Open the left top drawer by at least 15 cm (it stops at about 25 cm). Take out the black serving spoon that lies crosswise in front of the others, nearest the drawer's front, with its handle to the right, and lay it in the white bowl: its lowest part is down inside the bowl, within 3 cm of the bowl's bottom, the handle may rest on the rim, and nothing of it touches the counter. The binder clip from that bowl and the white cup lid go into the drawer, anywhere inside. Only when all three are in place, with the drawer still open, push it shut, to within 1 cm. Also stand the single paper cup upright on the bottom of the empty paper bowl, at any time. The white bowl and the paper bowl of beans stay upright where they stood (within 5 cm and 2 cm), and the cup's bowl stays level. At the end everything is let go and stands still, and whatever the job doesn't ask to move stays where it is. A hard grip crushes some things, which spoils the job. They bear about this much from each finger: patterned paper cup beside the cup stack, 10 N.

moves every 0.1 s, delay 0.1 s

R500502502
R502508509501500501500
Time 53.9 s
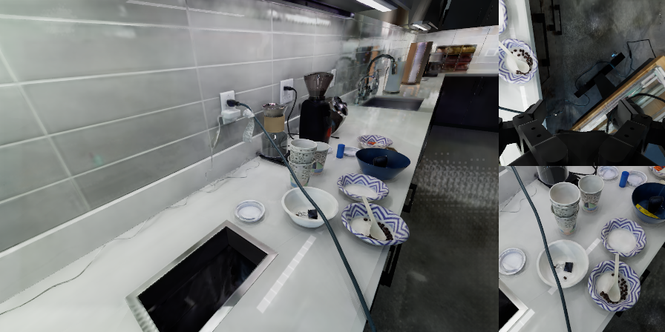C528 R611526305499600497572498431085

R504517519502500503500
R507529531502500505500
R509542543503500507500
R512556553504500510500
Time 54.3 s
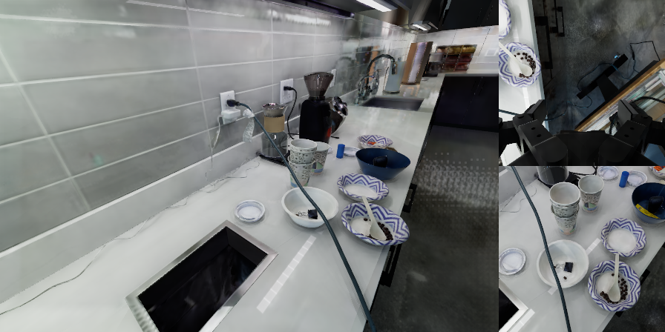C528 R611528308498600498572500431085

R513568561506500511500
R514581566507499513500
R515591568509499514500
R514600568510499515500
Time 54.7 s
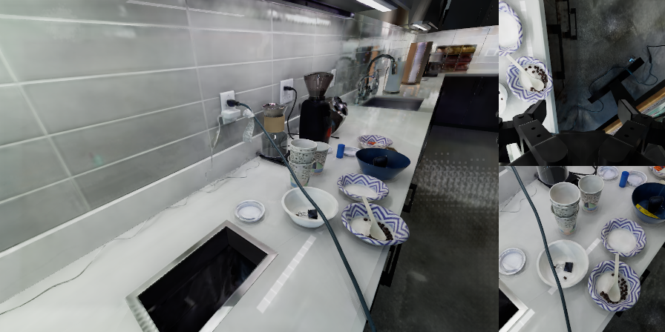C528 R615544323489599503572510431085

R513607564511499516500
R510612558512500517500
R507615550513500517500
R503615541514500517500
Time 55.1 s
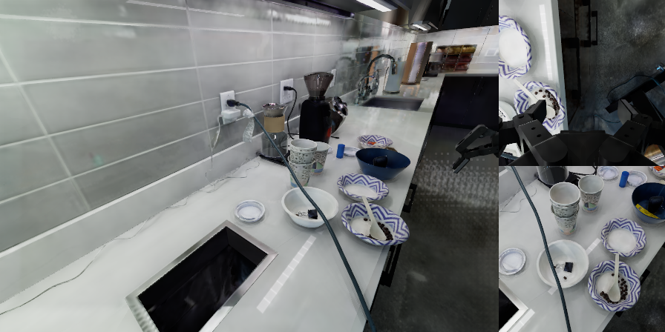C528 R619568340476596512570526433085

R498612531515500517500
R493607521515500517500
R488600512516500516500
R484591504516500515500
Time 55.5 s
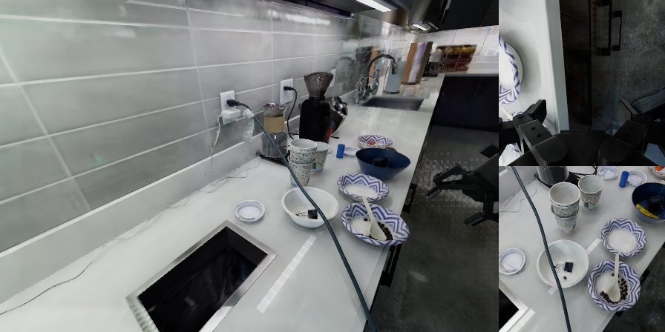C528 R619595349463590524565543438085

R480581497516500514500
R477570491515500513500
R475559487515500513500
R475549484514501512500
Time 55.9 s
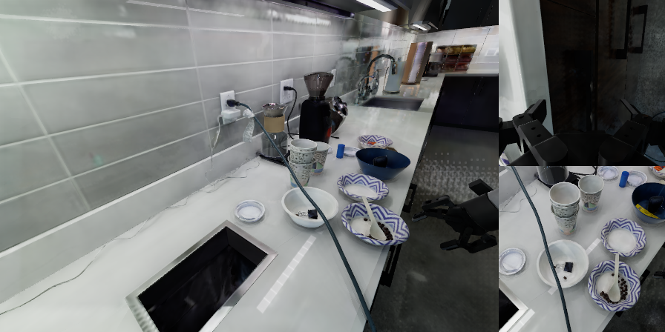C528 R616614350454582534560557444085

R475539483513501510500
R476530483511501509500
R479523485510501507500
R482516487508500506500
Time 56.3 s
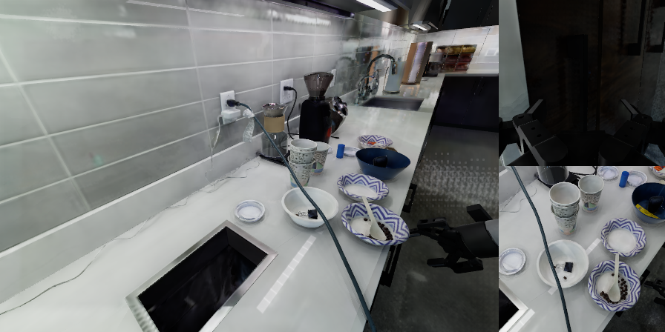C528 R610626346447572545554569452085

R487511490505500504500
R491507492503500503500
R494504495
R496503496
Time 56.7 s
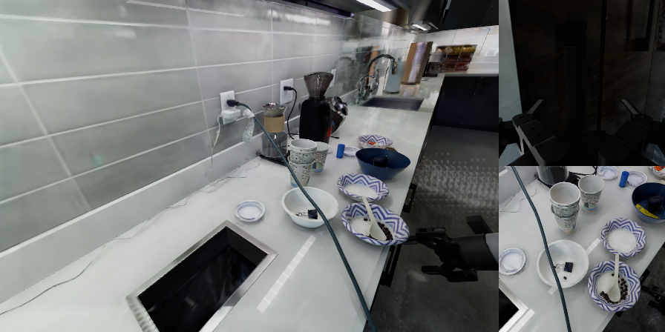C528 R606629344445568549551574456085

R497502497
R498501498
R498501498
hold
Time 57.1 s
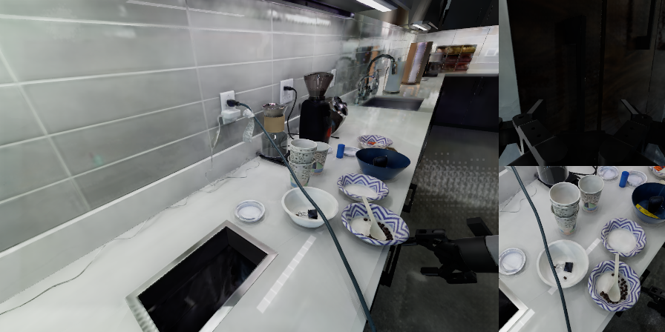C528 R606629344444567549551574456085

hold
hold
hold
hold
R497504504500500500460
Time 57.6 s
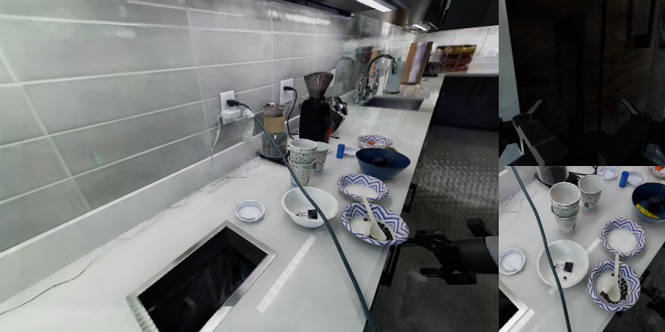C528 R605629343444567549550574456085

R494507507500500500460
R491511510500500500460
R489513512
R487515513500500500460
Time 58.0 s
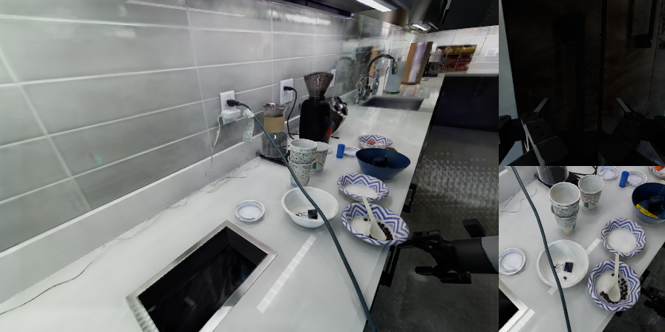C528 R604631344444567549550574456067

R486515514500500500464
R488513512500500500478
R491511509500500499479
R493510507500500499488
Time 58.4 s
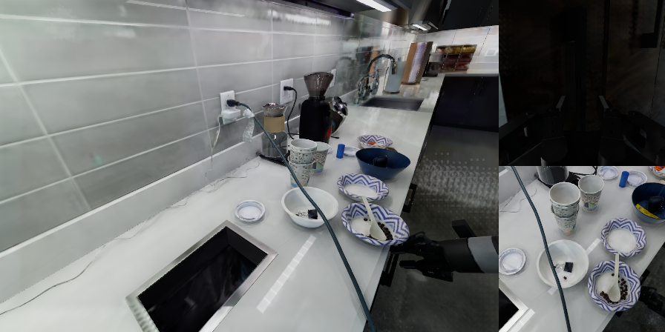C528 R601634347444567549550574456037

R497507504500500499490
R499505501500500500493
R503503498500499500493
R506501496500499500493
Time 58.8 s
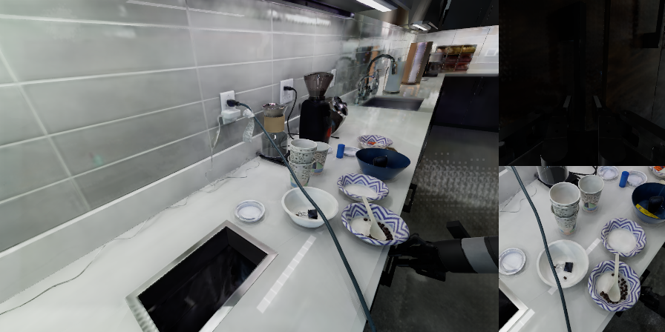C528 R600636348444567549550574455021

R510501492
R514499489
R518500485
R520500484
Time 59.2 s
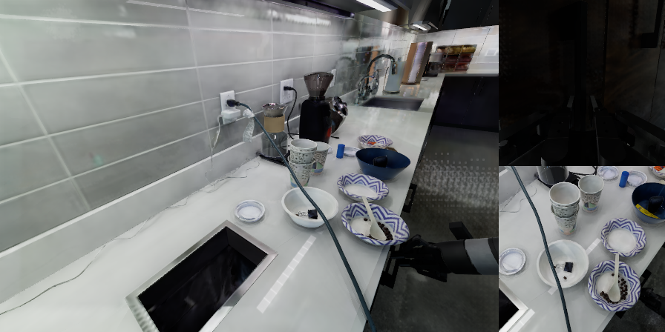C528 R601636347444567549550574456017

R520500484
R520500484
R520500484
R517500486
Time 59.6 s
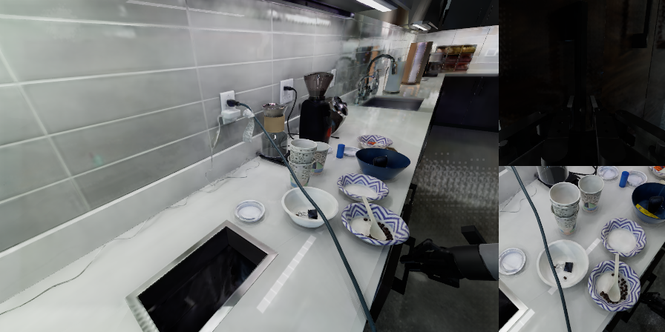C528 R606636343443567548550574456017

R518500486
R518500485
R519500485
R520500484
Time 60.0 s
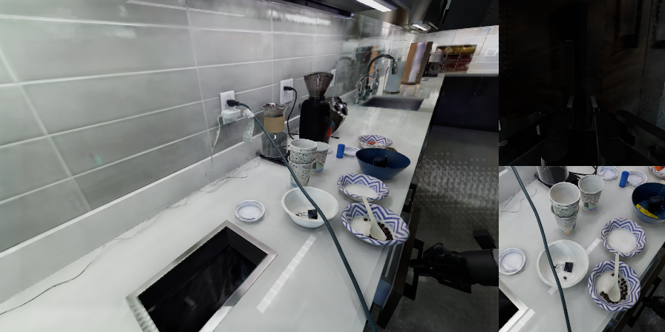C528 R610636340443567548550575456017

R520500484
R520500483
R520500483
R518500486
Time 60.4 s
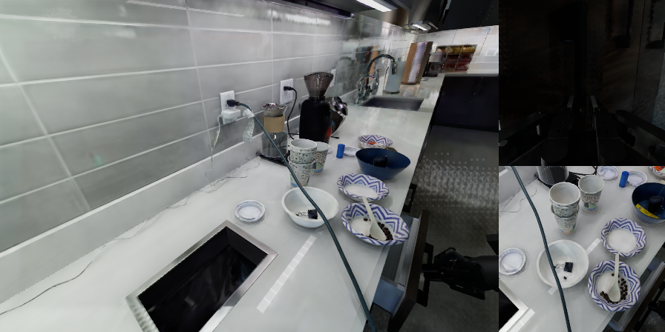C528 R614636336443567548550575456017

R518500486
R518500486
R519500485
R520500484
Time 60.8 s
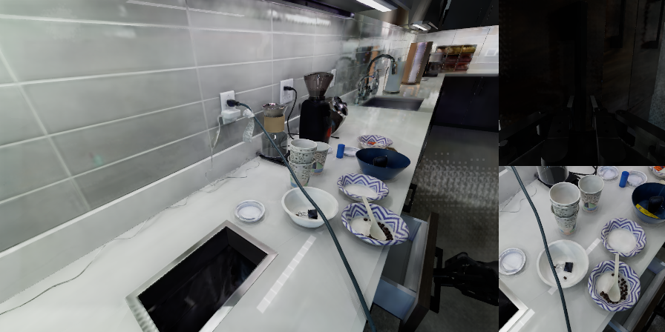C528 R618636333443567548550575456017

R520500484
R520500483
R521500483
R518500486
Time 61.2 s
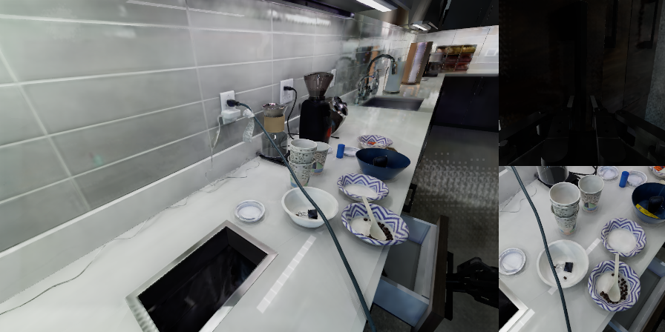C528 R622636329443567548550575456017

R518500486
R518500486
R519500485
R520500484
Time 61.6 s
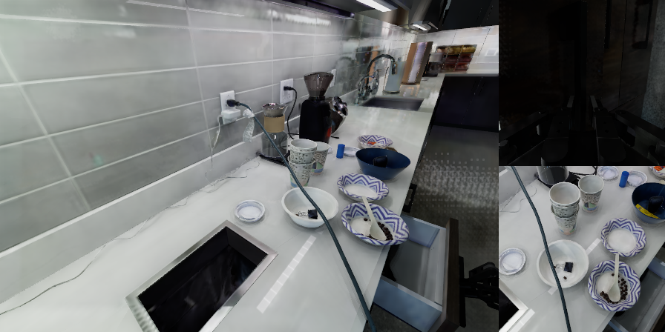C528 R626636325443567548550575456017

R520500483
R521500483
R521500483
R518500486
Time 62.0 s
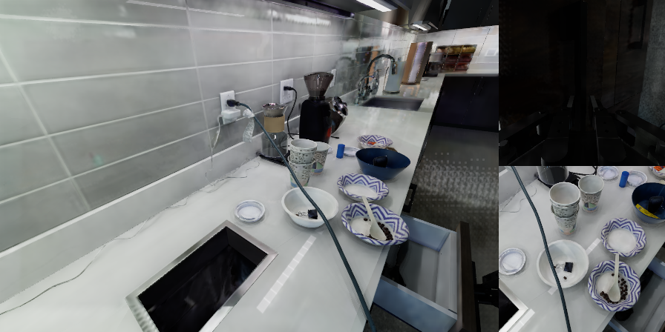C528 R630636322443567549550575456017

R518500486
R518500486
R519500485
R520500484
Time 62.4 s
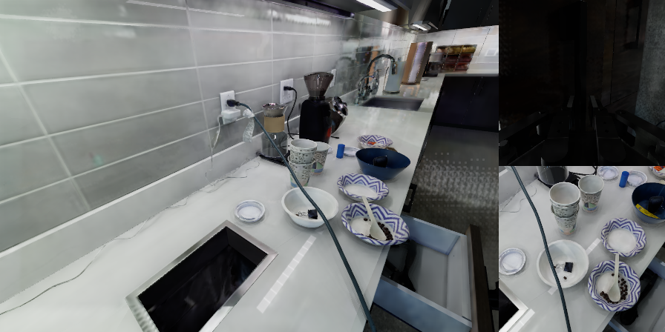C528 R635636318443566549550575456017

R521500483
R521500483
R521500483
R518500486
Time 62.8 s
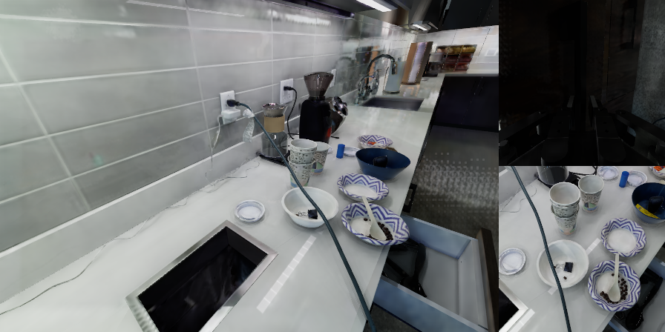C528 R639636314443566549550575456017

R522491483500500499521
R525482480500500499521
R521459483500500499521
R516439488500500499521
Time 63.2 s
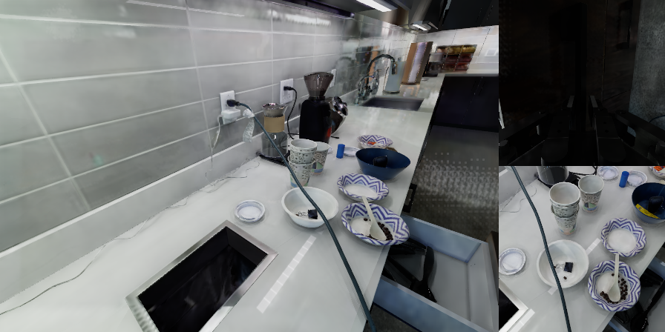C528 R643634310443567549550575456022

R504424496500498498510
R494416502501495497500
R477419511502490494500
R463423518503485492500
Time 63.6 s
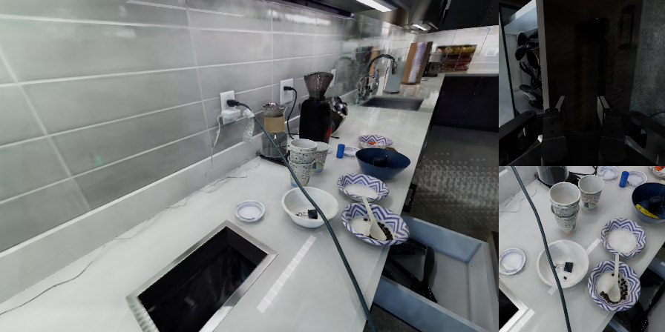C528 R646621308443567548551574456038

R450431525503480489500
R440438530504476488500
R452455524503480490500
R448457525504479489500
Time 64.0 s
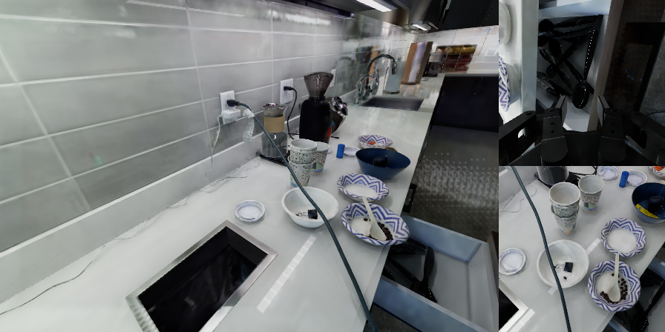C528 R637603313442570542561572465038

R445458527504478489500
R439454530504476488500
R434451533504474487500
R448461526504479489500
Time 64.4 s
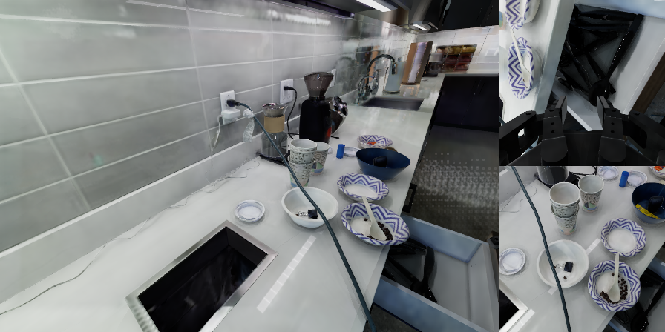C528 R624593320441574534572567479038

R447460526504479489500
R445458527504478488500
R439454531504476487500
R434450533505474487500
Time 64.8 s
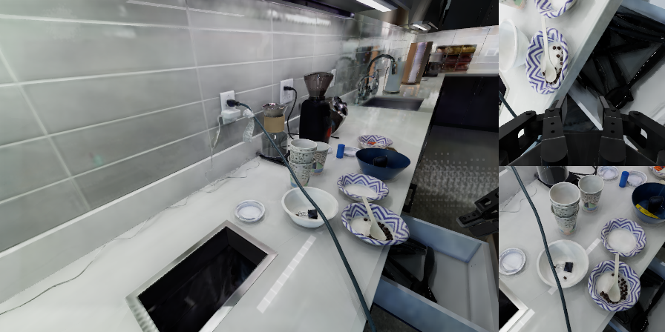C528 R609582327443579524581559498038

R448460526504479490500
R446459527504479489500
R444459528504478489500
R439455531504476488500
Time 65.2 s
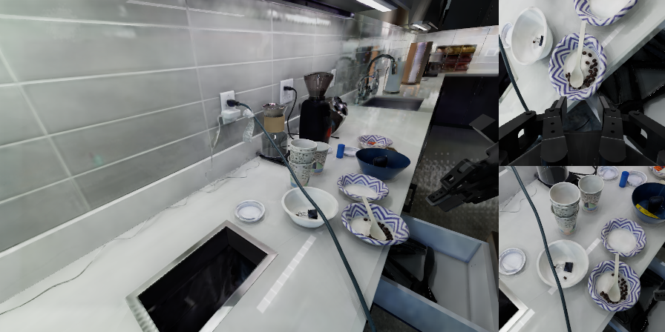C528 R595572334447584516585550516038

R434451534504474487500
R448462526503479490500
R447461526504479489500
R446461526504479489500
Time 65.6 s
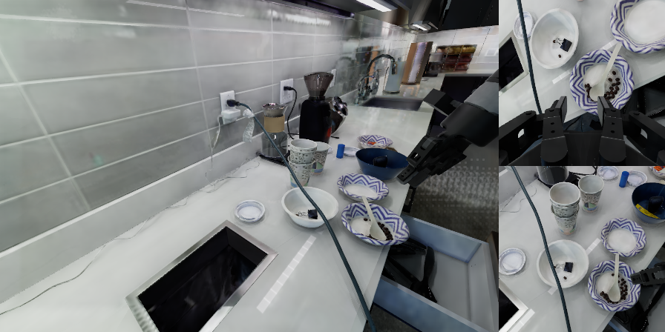C528 R581562342453588509584541534038

R449463525504480490500
R451465524503481490500
R460471520503484492500
R468476516502487494500
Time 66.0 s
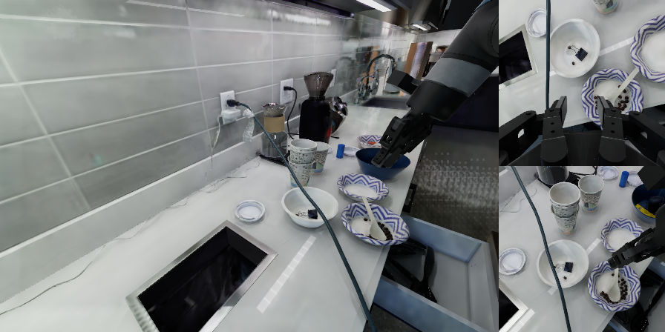C528 R569553348460591504581533549038

R478483511501491496500
R486489507501495497500
R492494504501497498500
R496496502
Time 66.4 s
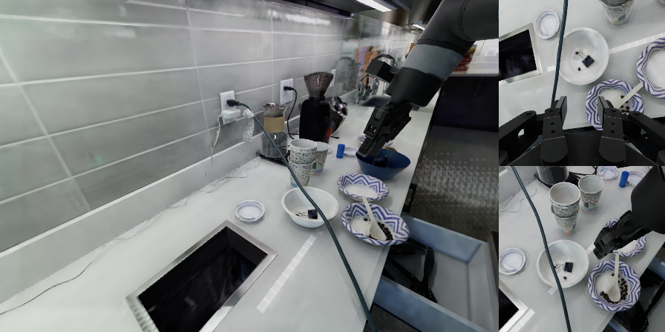C528 R563549351463593502578529556038

R498498501
R499498500
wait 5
R497509504501496498500
R487535513503483492500
R473570523506467484500
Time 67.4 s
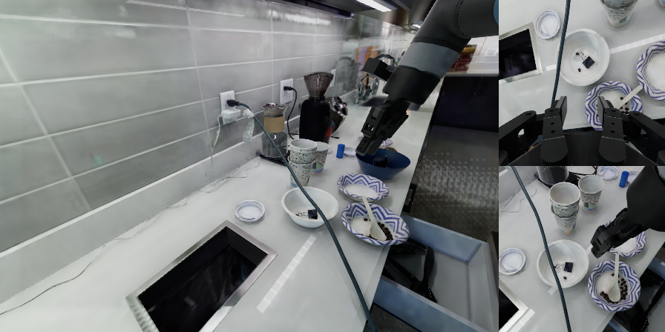C528 R562549352465594502577528558038

R457605531508450476500
R462592526507457479500
R453605524507450476500
R450604519507451477500
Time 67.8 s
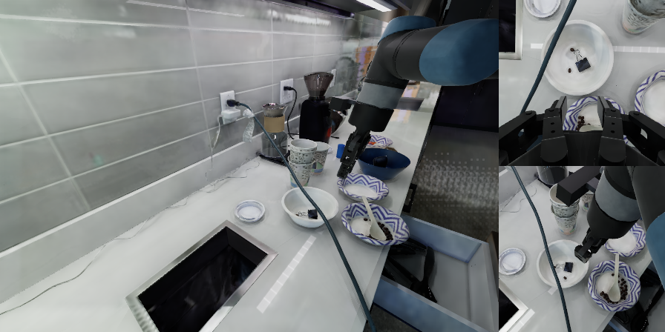C528 R554568358480598499558513581038

R455592513506457480500
R466568508504468485500
R479543504502480491500
R489524501501490495500
